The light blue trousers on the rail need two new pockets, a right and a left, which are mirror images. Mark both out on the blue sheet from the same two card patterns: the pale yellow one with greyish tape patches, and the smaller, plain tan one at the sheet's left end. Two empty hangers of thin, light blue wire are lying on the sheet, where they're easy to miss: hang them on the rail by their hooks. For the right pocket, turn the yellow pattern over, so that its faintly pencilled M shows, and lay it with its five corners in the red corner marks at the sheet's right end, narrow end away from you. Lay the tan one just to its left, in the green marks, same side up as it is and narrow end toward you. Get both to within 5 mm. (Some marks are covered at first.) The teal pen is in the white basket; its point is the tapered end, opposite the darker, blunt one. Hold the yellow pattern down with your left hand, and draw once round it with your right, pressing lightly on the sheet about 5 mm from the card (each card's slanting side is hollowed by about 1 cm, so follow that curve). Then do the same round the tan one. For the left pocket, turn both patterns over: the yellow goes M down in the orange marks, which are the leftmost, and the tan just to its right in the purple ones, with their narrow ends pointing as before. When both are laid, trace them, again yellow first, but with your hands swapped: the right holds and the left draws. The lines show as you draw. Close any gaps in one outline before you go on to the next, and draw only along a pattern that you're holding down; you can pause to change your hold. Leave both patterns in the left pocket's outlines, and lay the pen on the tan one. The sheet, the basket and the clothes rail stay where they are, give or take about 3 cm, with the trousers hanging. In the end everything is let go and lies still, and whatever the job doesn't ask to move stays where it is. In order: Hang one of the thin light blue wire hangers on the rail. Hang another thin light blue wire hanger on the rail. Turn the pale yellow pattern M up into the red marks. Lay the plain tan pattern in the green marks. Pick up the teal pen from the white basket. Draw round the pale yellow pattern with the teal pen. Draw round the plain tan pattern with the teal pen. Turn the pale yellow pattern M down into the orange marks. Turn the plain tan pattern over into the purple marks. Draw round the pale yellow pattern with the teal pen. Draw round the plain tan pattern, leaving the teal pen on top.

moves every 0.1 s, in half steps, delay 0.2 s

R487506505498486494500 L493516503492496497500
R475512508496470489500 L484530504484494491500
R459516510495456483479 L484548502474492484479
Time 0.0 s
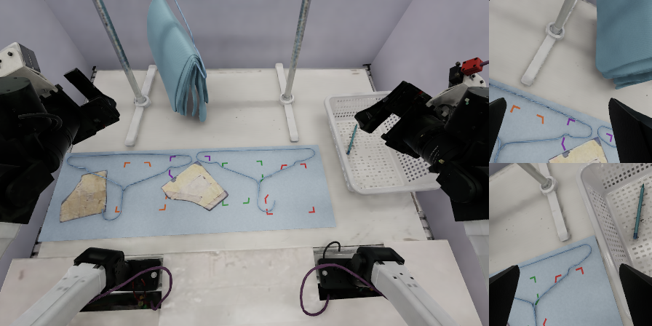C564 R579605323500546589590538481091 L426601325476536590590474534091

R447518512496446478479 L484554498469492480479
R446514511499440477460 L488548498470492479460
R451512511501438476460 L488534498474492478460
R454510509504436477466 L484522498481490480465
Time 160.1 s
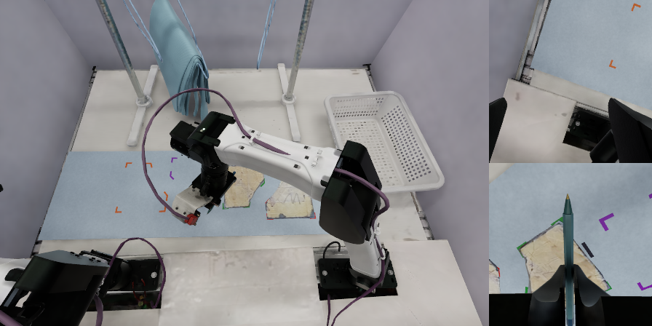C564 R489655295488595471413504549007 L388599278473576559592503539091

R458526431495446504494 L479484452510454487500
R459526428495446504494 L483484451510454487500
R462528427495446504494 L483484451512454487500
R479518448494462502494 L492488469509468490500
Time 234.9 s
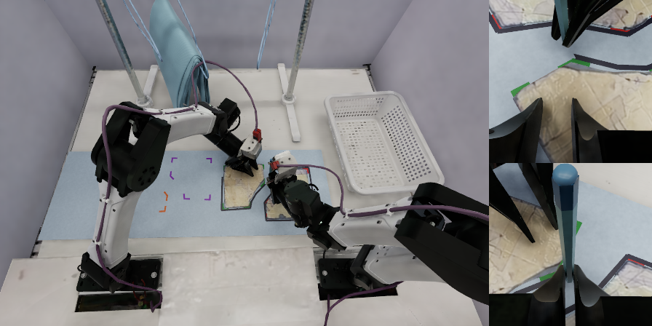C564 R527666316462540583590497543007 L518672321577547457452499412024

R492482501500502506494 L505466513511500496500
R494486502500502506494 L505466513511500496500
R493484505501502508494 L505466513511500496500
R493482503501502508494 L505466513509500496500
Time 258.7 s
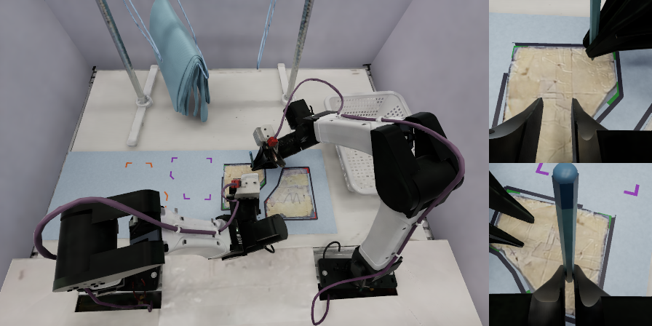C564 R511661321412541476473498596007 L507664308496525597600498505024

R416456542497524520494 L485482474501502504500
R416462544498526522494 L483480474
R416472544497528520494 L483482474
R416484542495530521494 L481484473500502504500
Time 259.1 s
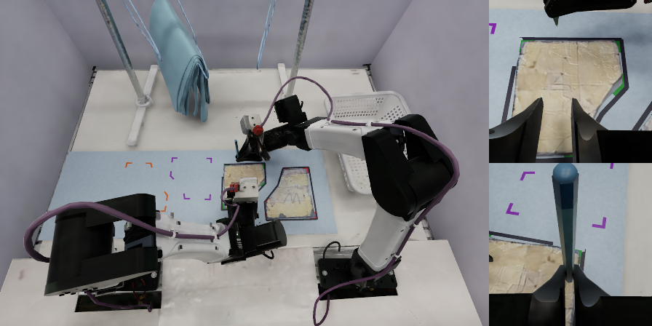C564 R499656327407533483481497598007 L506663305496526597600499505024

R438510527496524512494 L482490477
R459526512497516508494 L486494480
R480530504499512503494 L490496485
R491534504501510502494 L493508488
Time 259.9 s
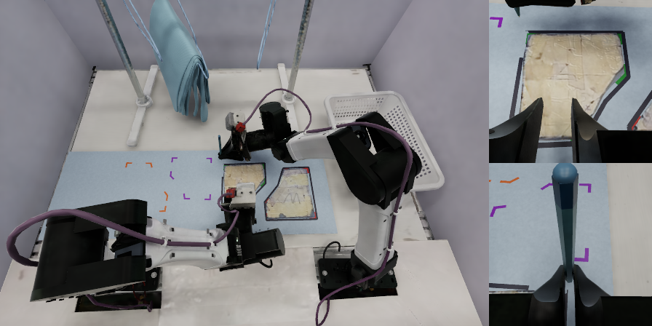C564 R487661331404525491491502600007 L504663302496526596600499504024

R494502502506506500494 L495522493
R494500502506506500494 L495526493
R494502502504506500494 L491530493
R494502502504506500494 L490530491
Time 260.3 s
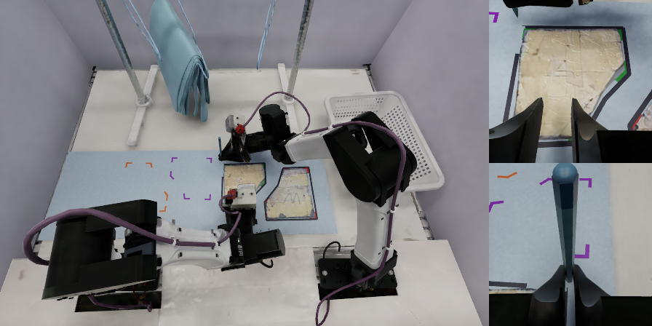C564 R487663331404525491491502600007 L505665302496526596600499504024

R496502500504506500494 L488526492
L488522492
L486516493
R500494504 L486512493
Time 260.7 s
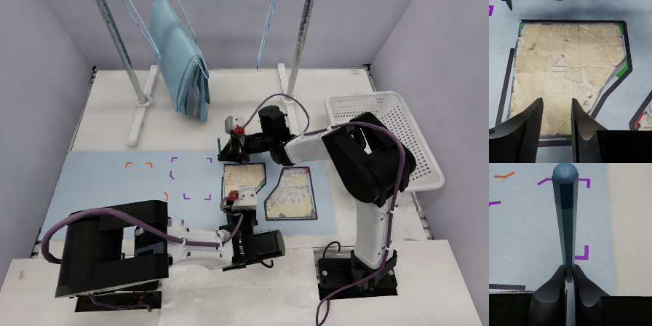C564 R487664330403525493493500600007 L505668302496526596600499504024

R499494503 L486512491502502506500
R500496500 L486512491500502506500
R500496500 L484512491500502506500
R500496500 L488510492500502506500
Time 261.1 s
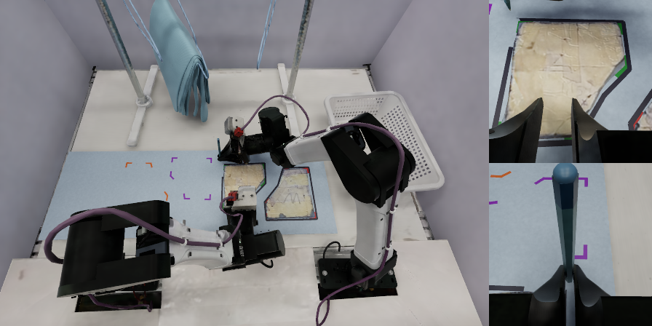C564 R486664331403525494494500600007 L506668302496526597600498504024

L492506497
L497502499
hold
hold
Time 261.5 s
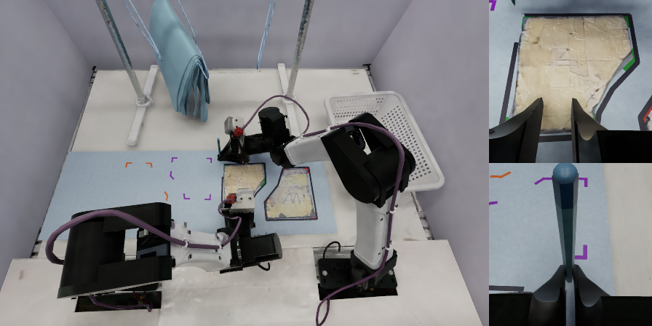C564 R486664331403525494494500600007 L504669301497526597600500503024

hold
hold
hold
hold
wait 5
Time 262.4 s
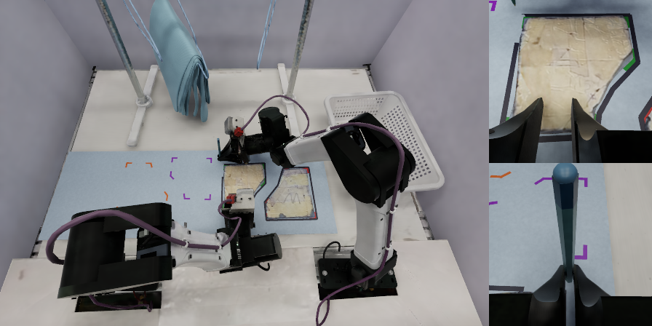C564 R486664331403525494494500600007 L504669301497526597600500503024

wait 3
R500496500
R500496500
R500496500 L497506499501500502500
R500496500 L496512500500500504500
R500496500 L496512500
R498496501 L496514500
L496512500500500504500
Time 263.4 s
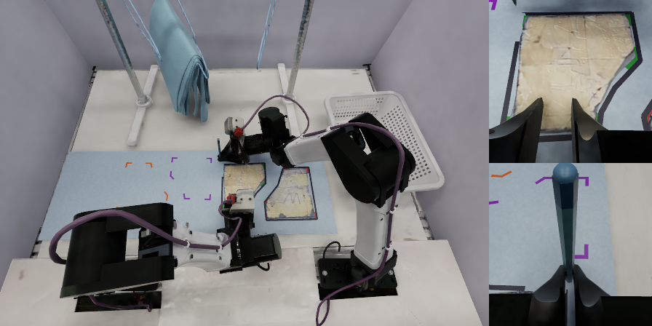C564 R486664330403525494494500600007 L504670301497526597600501503024

L497512499
L497512499
L497512497495500504500
L497512497495500504500
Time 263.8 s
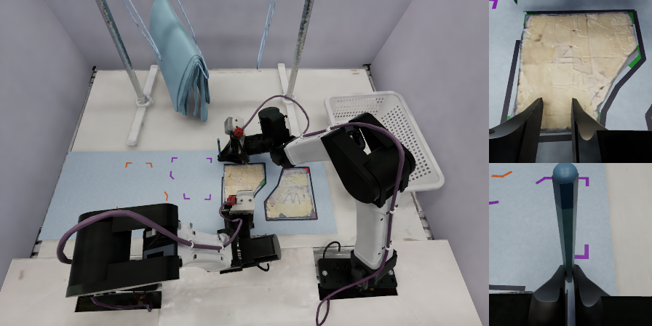C564 R486664330403525494494501600007 L503671301496524597600502504024

L497510499495500504500
L497510499495500504500
L499510498495500504500
L499510498495500504500
L499510498494502502500
L499510498494502502500
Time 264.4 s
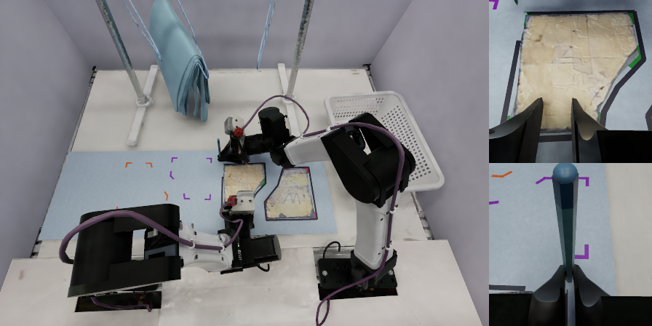C564 R486664330403525494494501600007 L503671301496524597600502504024

L499510498494502500500
L499510496494502500500
R503520497 L499510496494502500500
R508544493 L500510496
R514542486497500497494 L499508496
R520542475490502491494 L499508496
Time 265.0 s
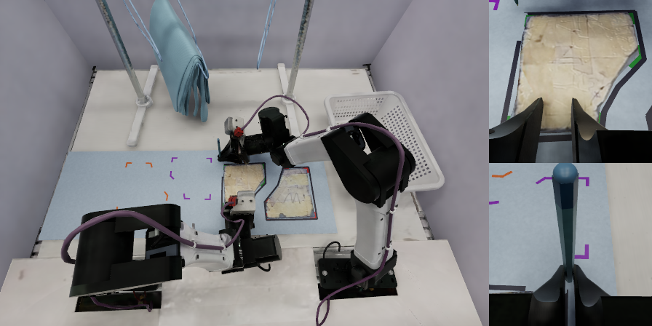C564 R486664331403525494494500600007 L503671301495523597600503504024

R518548441483492490494 L499508496
R511546414482484492494 L499508496
R507534420485484495494 L499508496
R506522422490484497494 L499508496
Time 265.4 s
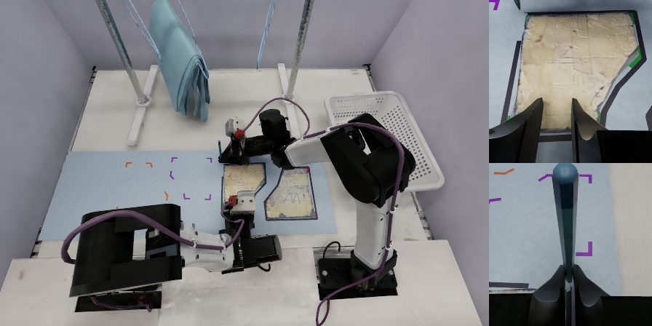C564 R487666328404526493493501600007 L503671301495524597600503504024

R507522431492486497494 L499508496
R512522433494488496494 L499508496
R511522435497488497494 L499508496
R510520434497488497494 L499508496
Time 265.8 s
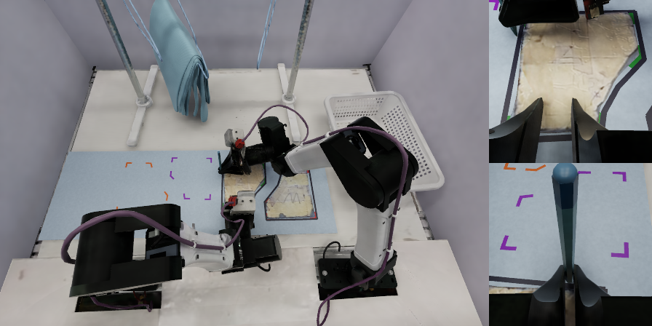C564 R487666320404525486486505599007 L503671301495524597600503504024

R509520436497488497494 L500508496
R511520435497488497494 L499508496
R511520435497488497494 L499508496
R509506462501496497494 L499508496
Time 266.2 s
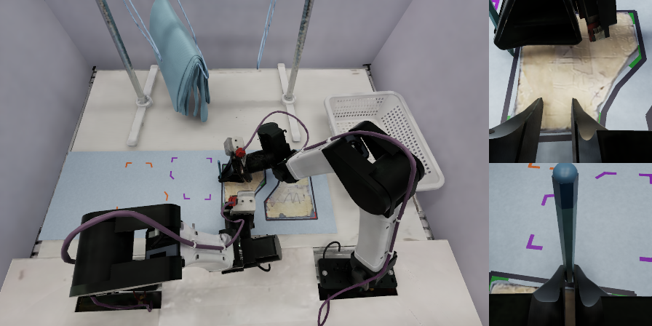C564 R488666313405526481482505598007 L503671301495524597600503504024

R504494488503504497494 L500508496
R501488504504508499494 L500508496
R501482514506508500494 L508486499499502492500
R502480521504504500494 L515464500502500484500
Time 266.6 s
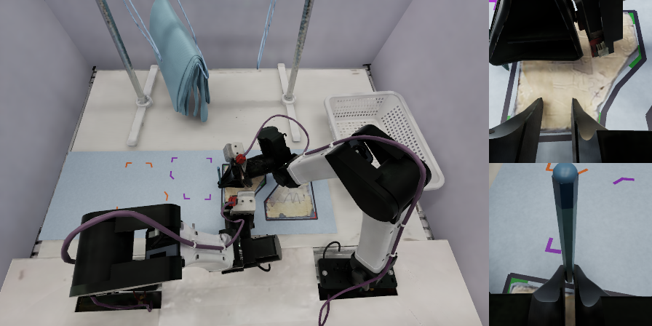C564 R488665308406525478478504598007 L503671301495524597600503504024

R503488518 L515462500502500484500
R501490514 L513460501503500486500
R503498507 L513462501506498487500
R506504504 L512462504507498486500
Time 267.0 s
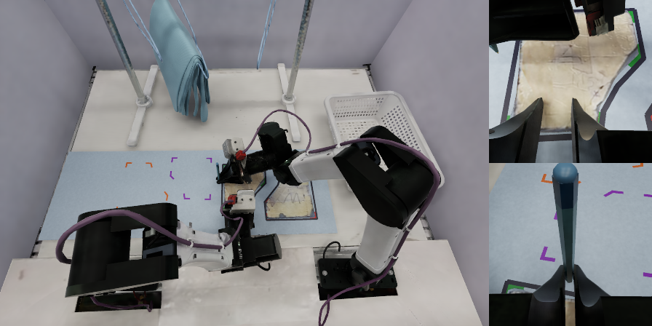C564 R487660310405524480479500598007 L504671301496526596600503504024

R506508504 L510462504510498487500
R505508507 L513460506510498487500
R505506507 L511460506510498487500
R505506507 L511460506510498487500
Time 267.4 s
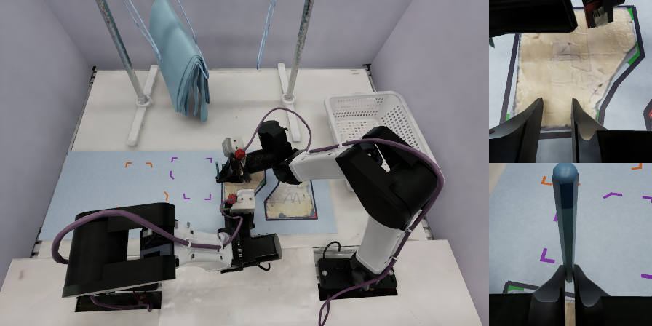C564 R487659310405524479479501598007 L504671300496527596600502503024

R505506507 L510462504510496487500
R502504506 L509470505512496491500
R501504504 L504480505510496494500
R501504502 L504484505509496496500
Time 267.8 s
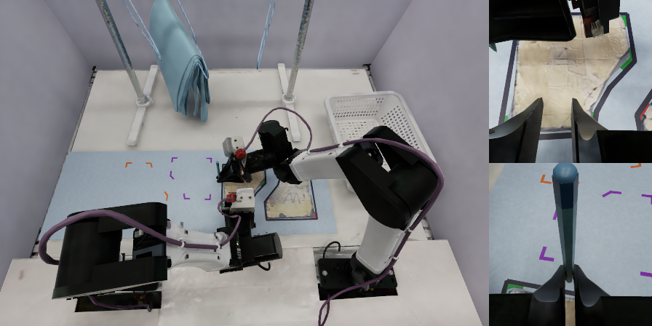C564 R487659310405525480479501598007 L504669301497527596600499503024

R500504500 L503488503507498497500
R500504500 L505490502505498496500
L507494502
L506496500
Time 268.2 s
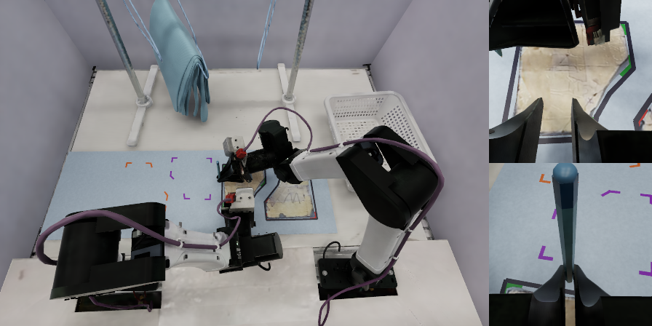C564 R487659311405525480480501598007 L504667301496524597600498504024

L506498500
L504500500
hold
hold
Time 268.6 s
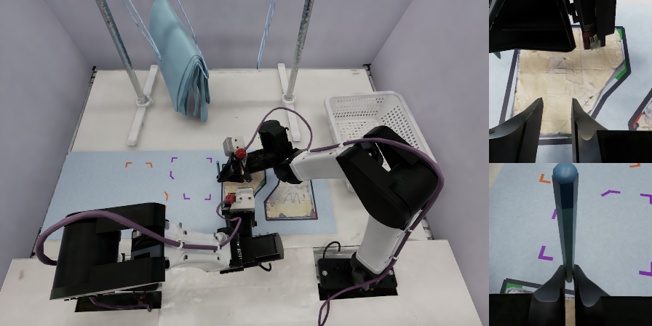C564 R487659311405525480480501598007 L505666301496523597600496505024

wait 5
R488500498491510488494 L503490492500504500500
R478498494481516480494 L509478484499506496500
R480506487472524468494 L516474474499510492500
R484510481466528464494 L520472469500512489500
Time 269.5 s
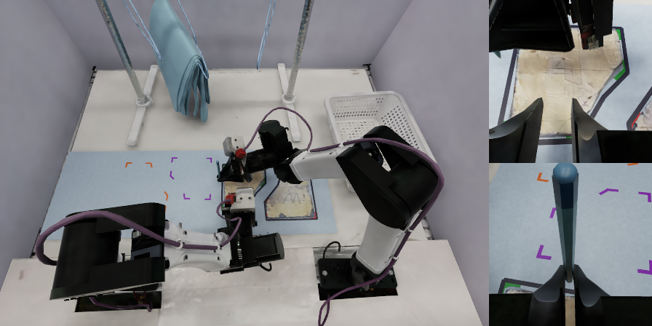C564 R487660311405527482482502598007 L505666301497523597600496504024

R488504475465532460494 L519478467500514489500
R490498476464536458494 L515486466500514489500
R490492474464536458494 L510488466500514489500
R489488472466536458494 L510488466499514492500
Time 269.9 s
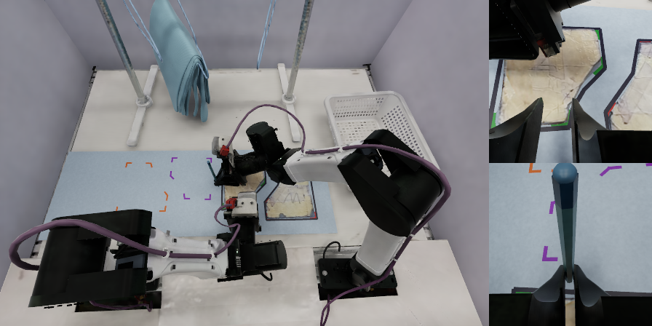C564 R485663309409541488495517598007 L509661297503522597599489499024

R494494468465538456494 L512486465499514492500
R498498467465538454494 L512486465499514492500
R502502461465538454494 L509488464499514492500
R503502460465538454494 L509488464499514492500
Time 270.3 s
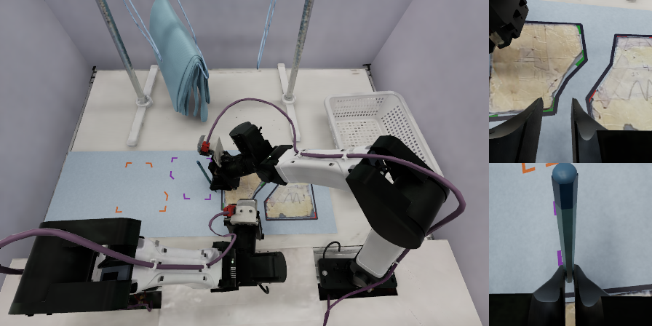C564 R482663306416554494511528595007 L512659293510521597598484493024

R505506457465540454494 L511486463499514492500
R508510454465540454494 L511486463501514491500
R511518451466540451494 L509486464501512491500
R515526447465540449494 L509486464501512491500
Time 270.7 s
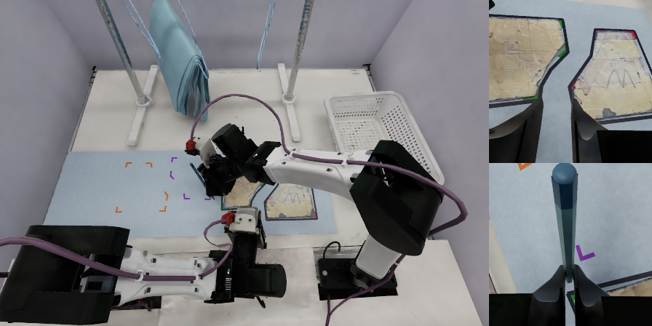C564 R480662301430571498534537586007 L515655287518520596596477486024

R518534443464540448494 L508484465501512491500
R521534440463540446494 L508482467500512489500
R523530437463542446494 L506482465499512487500
R524524437466542447494 L506482465500512489500
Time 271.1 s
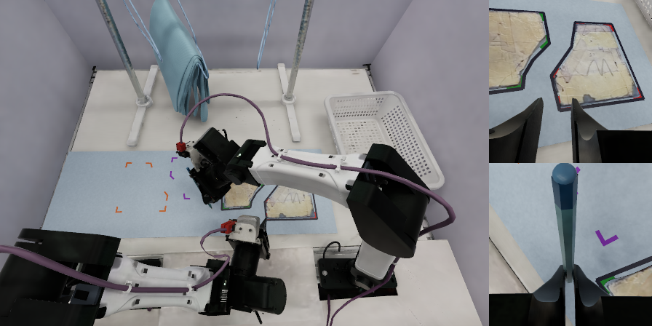C564 R479662295444583498555539574007 L518652281526519595594471480024

R527520433468542446494 L506484465501512491500
R531518432467542444494 L508484465501512491500
R530518430467540444494 L506484465501512491500
R532518429466540442494 L505482464501512491500
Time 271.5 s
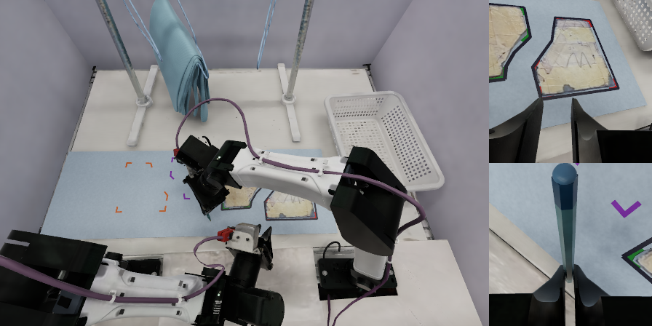C564 R480663287461592493573535558007 L521649275533518593590464475024

R534518428468540442494 L503482464501512491500
R536516428468540442494 L503480464501510491500
R536514428470540441494 L501484465501510491500
R538512427472540440494 L501486465500510494500
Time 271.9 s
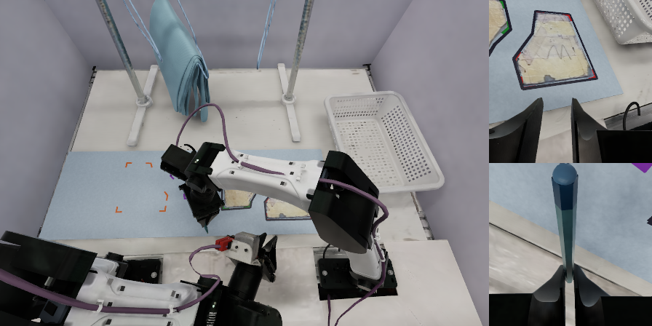C564 R480664279479597485588525541007 L524646269540516590585458470024

R532516434473536444494 L503484464499510492500
R530520439478530449494 L504482466498510490500
R524530456483518464494 L501486476499508492500
R520534469489510477494 L499492487500504494500
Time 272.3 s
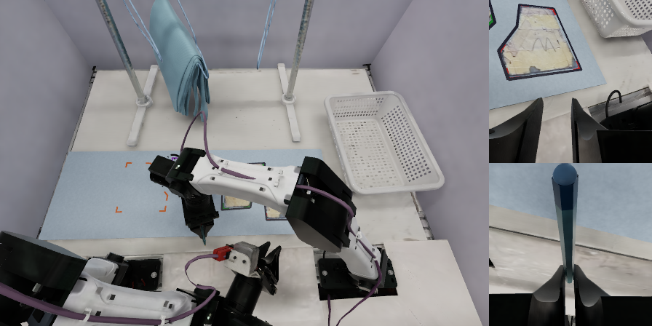C564 R480665273494598479596512526007 L525643264545515588582455466024

R515534479493502488494 L497498497
R512530482494500491494 L494504500
R514534481494500491494 L493506498
R518538480493500488494 L491506499
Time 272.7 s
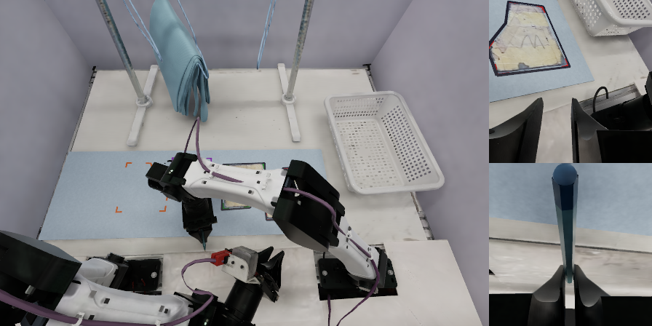C564 R481667270501597475598504520007 L526641261548514587579450464024

R522542479492500486494 L491506499
R522542479492500486494 L494504500
R522544479492500486494
R523538478492500486494
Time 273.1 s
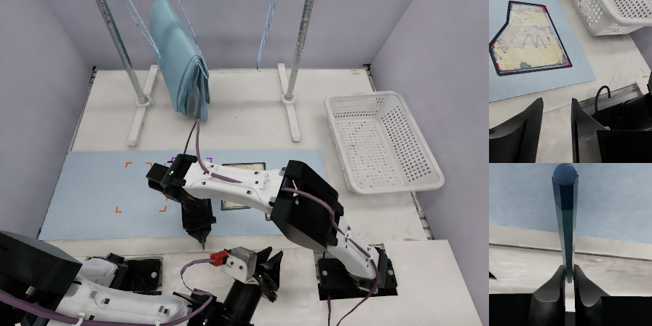C564 R480670271500597476598505520007 L525642261548514587580451464024

R523532478492500486494
R525528477492500486494
R525524477492500486494
R527524476492500486494
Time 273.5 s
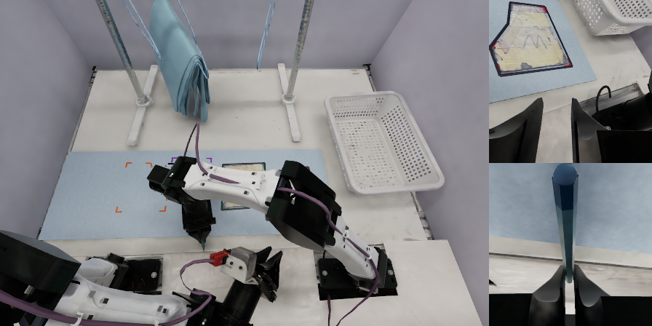C564 R479672271500597476598505520007 L525641261548514587580452464024

R527522476492500486494
R524520480493500488494
R516512485496500491494
R510504492498502494494
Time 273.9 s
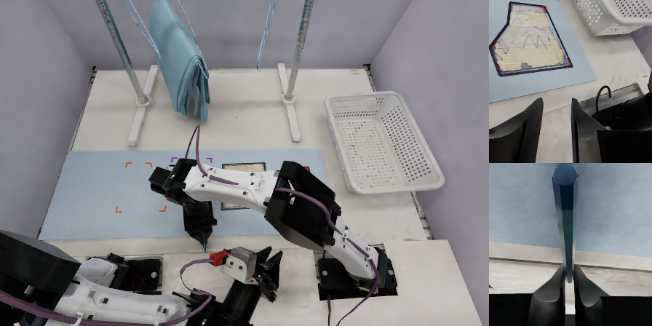C564 R480673270501597475598504520007 L525641261548514587580452464024

R505498496
R506496498
R504496500
R503496501
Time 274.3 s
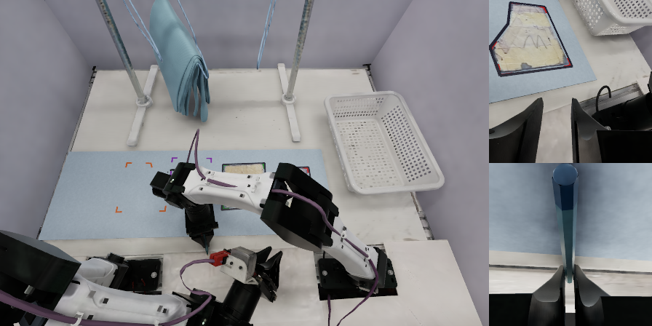C564 R482675268504596473598501520007 L525641261548514587580452464024

R501496502
R499494503
R499496503
R499496503
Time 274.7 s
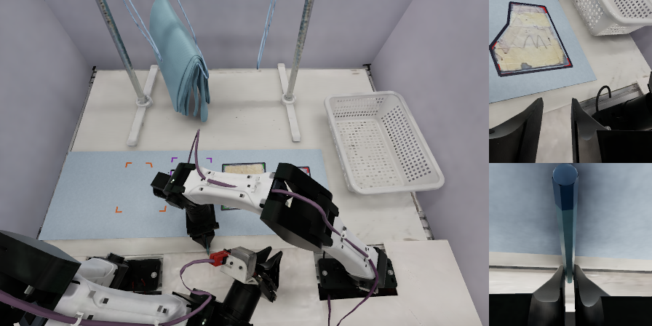C564 R483676268506596473598500519007 L525641261548514587580452464024

R499496503
R499496503
R499496503
R498496501
R498496501
R498496501
R496496501
R496494501
R496494501
R496496501501500502534
R496496501501500502534
R496496501501500502530
R496496501
R496496501
R496496501
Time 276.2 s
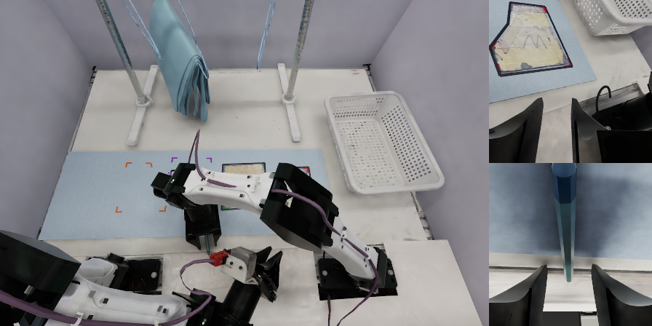C564 R483676268506596473598500519040 L525641261548514587580452464024

R496496501
R498468505
R500440506
R511440534510500504507 L509500505492508497500
R522448560519502510507 L515500511486516493500
R533466584528502510505 L524496516478522487500
R536490574524502506500 L527492513480520488500
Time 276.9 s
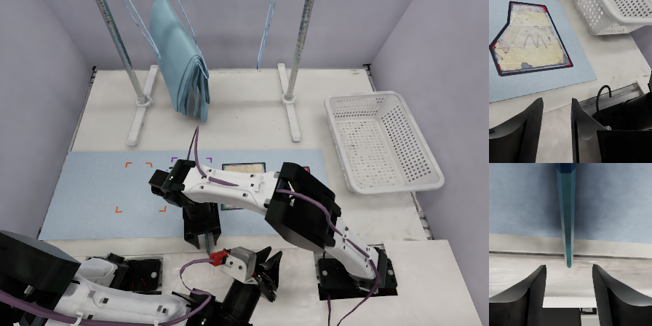C564 R482670268504596474598501519044 L525642261549514586579451463024

R542506578525502503540 L526486516479522485500
R545512577525500503540 L520486518480526482500
R555510584527502504534 L511486528477530481500
R540504574524500508507 L513482523483524483500
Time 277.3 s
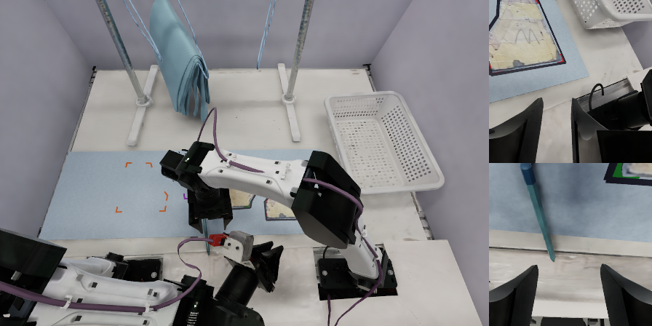C564 R488666278500598483599502515070 L526642264556519581574444463024

R541500576527502509500 L517478515483526479500
R543502576529500508500 L517478510484530476500
R556506581530502505500 L510484520481532473500
R542504569525500503500 L512478519487526477500
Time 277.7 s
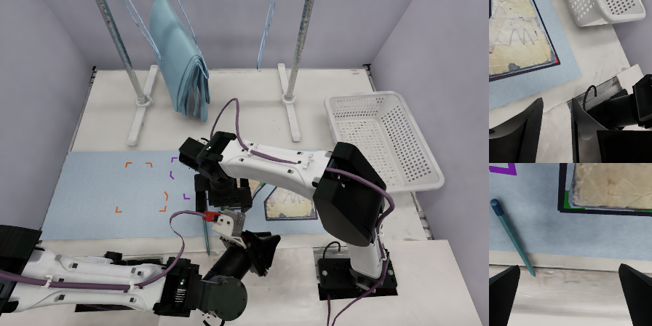C564 R494665286498600490599503512090 L524641270562522576568437463024

R542504574527502504500 L514470514485528472500
R546506572531502503500 L513468510484532470500
R557508572531502503500 L504472516483534468500
R567504581538506502500 L498468527481534462500
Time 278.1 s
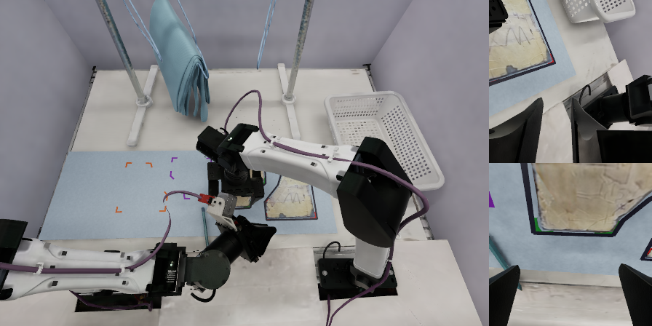C564 R502664295495600501599505509090 L523641274571523567559428463024

R567500588542506503500 L498462522479538457500
R555502575539504500500 L503460512481538458500
R558502576540504499500 L500452511480540456500
R562504576544506498500 L498444512482542454500
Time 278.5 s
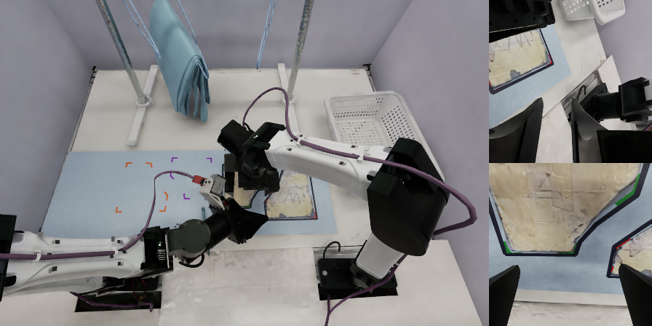C564 R513664303494599514600506504090 L518643282577522559549419467024

R553506563537504496500 L500448504487536462500
R559500567541506495500 L489450511487536462500
R561496573546506497500 L486446508487540462500
R578498572552510495500 L472440522484542459500
